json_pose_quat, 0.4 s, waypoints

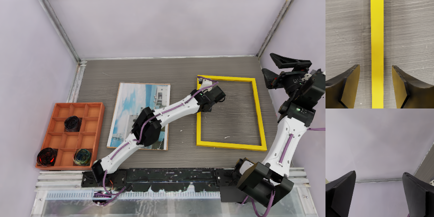R 333 -372 391, 99 9 -6, -6 -1 -100, 68. L 355 -158 57, 65 -6 -75, -11 -99 -1, 49. Camera -172 15 954, 50 2 -87, -1 -100 -2
{"right": {"position": [0.333, -0.372, 0.391], "rotation": [0.506, -0.540, 0.489, -0.462], "gripper": 0.068}, "left": {"position": [0.355, -0.158, 0.057], "rotation": [0.012, 0.935, -0.052, 0.350], "gripper": 0.049}}

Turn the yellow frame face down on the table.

{"right": {"position": [0.330, -0.372, 0.423], "rotation": [0.537, -0.517, 0.477, -0.466]}, "left": {"position": [0.355, -0.158, 0.059], "rotation": [0.012, 0.934, -0.048, 0.354], "gripper": 0.048}}
